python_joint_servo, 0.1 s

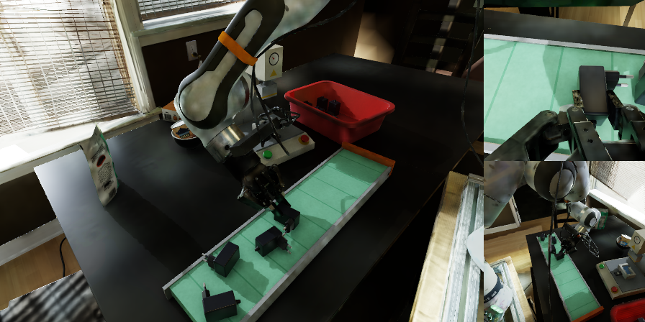R joints -8 48 19 -101 -6 97 16, 405 104 72, -77 -1 -64, -1 100 -1, 28. Camera 191 502 535, 51 -63 -59, -80 -60 -4
arm.servo_j([-0.133, 0.835, 0.334, -1.763, -0.098, 1.695, 0.285])
arm.gripper.move(0.028)

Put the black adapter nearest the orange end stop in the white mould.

arm.servo_j([-0.156, 0.762, 0.353, -1.794, -0.075, 1.648, 0.281])
arm.gripper.move(0.000)
